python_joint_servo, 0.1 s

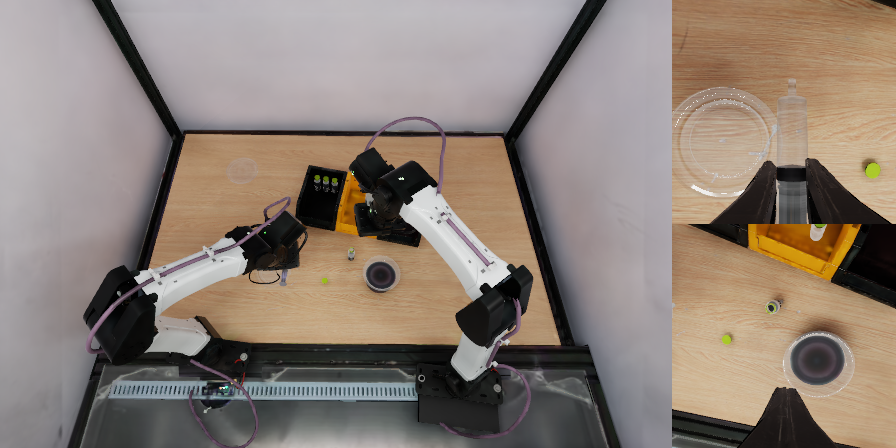R joints 42 103 107 -82 0 25, 281 -60 225, 17 13 -98, 28 -96 -8, 0. L joints -38 77 48 -41 -10 -46, 244 148 98, 39 -7 -92, 14 -98 13, 15. Camera -133 -22 968, 49 5 -87, 11 -99 0
right.servo_j([0.726, 1.802, 1.869, -1.423, 0.008, 0.440])
right.gripper.move(0.000)
left.servo_j([-0.659, 1.343, 0.846, -0.720, -0.182, -0.809])
left.gripper.move(0.015)

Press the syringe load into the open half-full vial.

right.servo_j([0.715, 1.760, 1.888, -1.437, -0.018, 0.371])
left.servo_j([-0.604, 1.498, 1.051, -0.876, -0.006, -0.941])
left.gripper.move(0.000)
